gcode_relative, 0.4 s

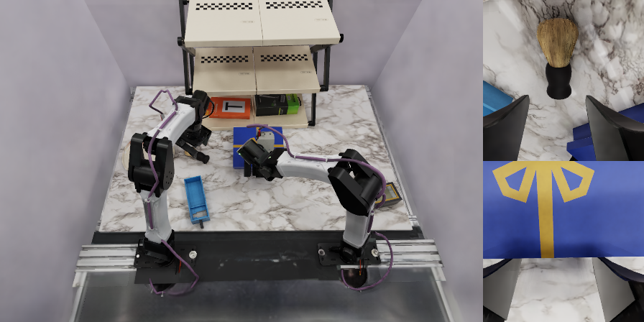R 308 -28 33, 62 -2 -79, -1 -100 2, 79. L 381 213 71, 13 22 -97, 86 -51 0, 63. Camera -179 54 929, 51 -1 -86, -1 -100 0

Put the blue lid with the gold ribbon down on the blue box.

T1 G91 G1 X3.3 Y0.1 Z0.4 A0.0 B0.0 C0.0 S80.0
T2 G91 G1 X0.0 Y0.0 Z0.0 A0.0 B0.0 C0.0 S62.5
